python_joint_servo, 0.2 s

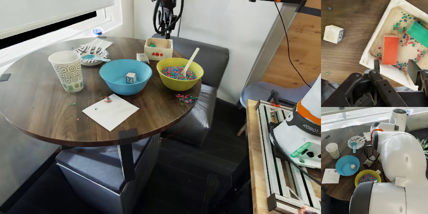R joints -14 20 -9 -101 4 117 109, 588 -229 107, -5 4 -100, 72 -69 -7, 47. Camera 342 534 359, 22 -73 -65, -93 -36 9
arm.servo_j([-0.241, 0.341, -0.151, -1.757, 0.072, 2.046, 1.906])
arm.gripper.move(0.047)

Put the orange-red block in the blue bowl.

arm.servo_j([-0.259, 0.370, -0.150, -1.745, 0.108, 2.070, 1.895])
arm.gripper.move(0.046)
